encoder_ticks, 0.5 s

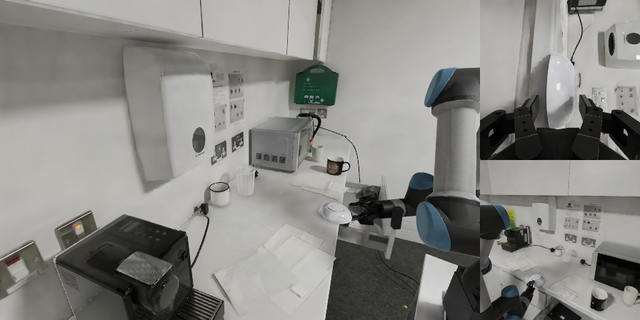R joints -269 -53 130 -89 -25 -259, 361 -261 16, 90 42 -9, 8 4 100, 50. Camera 412 699 576, 41 -84 -35, -90 -44 -2
-1017,1445,3523,1038,1765,-898,50

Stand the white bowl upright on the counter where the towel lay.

-999,1449,3524,1024,1783,-890,10
